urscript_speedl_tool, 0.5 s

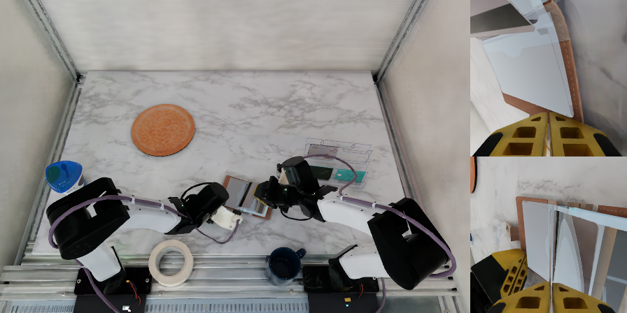R 74 897 396, -68 67 30, 64 74 -20, 1. L -35 932 403, 32 73 61, -46 68 -57, 0. Camera 944, 1 86 51, 100 -1 0

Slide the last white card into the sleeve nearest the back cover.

speedl(in_tool([0.000, 0.001, 0.001, 0.01, 0.00, 0.01]), a=5) # right
rq_move(255) # right
speedl(in_tool([0.000, 0.000, 0.000, 0.00, 0.00, 0.00]), a=5) # left
rq_move(255) # left
